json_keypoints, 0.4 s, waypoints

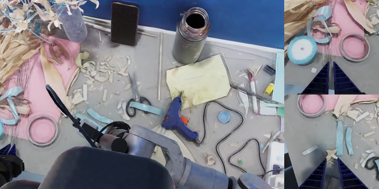R 218 69 51, 15 44 -89, 95 -32 0, 27. L 153 320 48, 67 8 -74, 12 -99 0, 12. Camera 122 -60 1151, 22 4 -98, 18 -98 0
{"right": {"points": [200.2, 16.6, 157.0, 195.7, 76.9, 50.7, 240.2, 61.6, 50.6]}, "left": {"points": [73.6, 310.3, 136.6, 155.4, 304.2, 47.6, 151.5, 335.7, 47.5]}}

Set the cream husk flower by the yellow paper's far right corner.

{"right": {"points": [197.9, 22.0, 118.6, 186.0, 83.5, 12.2, 241.4, 66.8, 12.1]}, "left": {"points": [73.3, 310.5, 136.5, 155.2, 304.0, 47.6, 151.3, 336.1, 47.5]}}
